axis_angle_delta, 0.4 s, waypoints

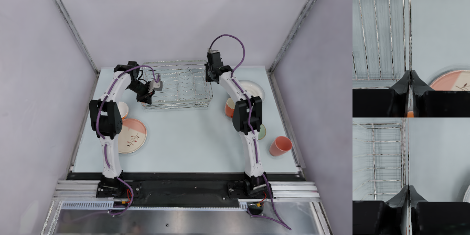R 595 -155 118, 73 2 -69, 4 -100 1, 3. L 428 174 120, 1 -60 -80, -100 -4 2, 3. Camera -176 11 955, 52 2 -86, 1 -100 -2

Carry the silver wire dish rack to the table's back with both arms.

right position: 0.7 0.2 0.2; rotation: 0.19 -0.97 0.16 2.9; gripper: 0.0
left position: 0.5 -0.3 -0.2; rotation: -0.82 -0.53 0.23 2.1; gripper: 0.0
